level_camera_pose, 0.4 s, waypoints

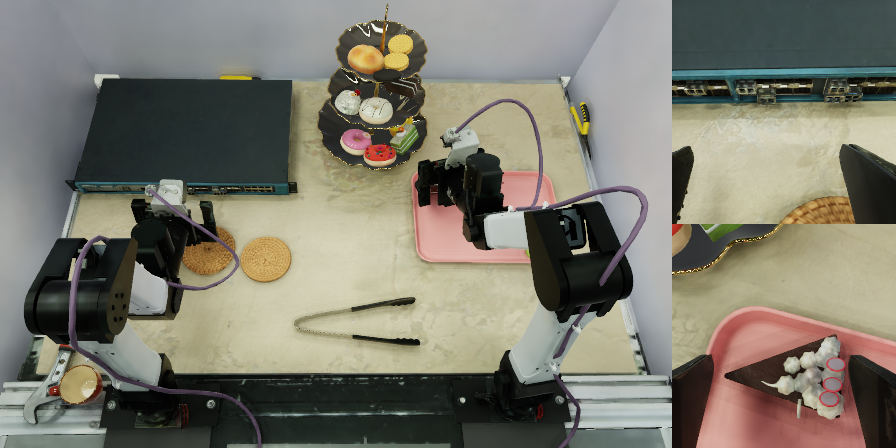R 229 910 594, -24 46 85, 96 0 27, 83. L -291 900 512, 0 23 97, 100 3 -1, 88. Camera 954, 1 88 47, 100 -1 0
R557728398476546585596500527083 L427725378500523597600503499088

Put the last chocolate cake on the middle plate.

R557730399475546585596500528074
